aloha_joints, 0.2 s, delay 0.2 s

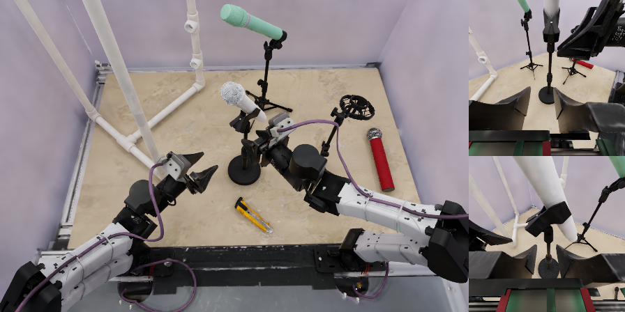R joints 53 64 37 24 18 3, 271 -25 255, 81 58 -5, 58 -81 -4, 45. L joints -38 41 9 38 7 -1, 226 97 208, 70 -71 10, -71 -70 1, 50. Camera -176 29 964, 48 -1 -88, -2 -100 0
[-0.668, 0.708, 0.159, 0.661, 0.114, -0.024, 0.56, 0.932, 1.118, 0.650, 0.427, 0.307, 0.044, 0.49]

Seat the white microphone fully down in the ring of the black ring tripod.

[-0.766, 1.158, 0.229, 1.060, 0.020, -0.005, 0.56, 1.058, 1.013, 0.874, 0.069, 0.452, -0.270, 0.73]
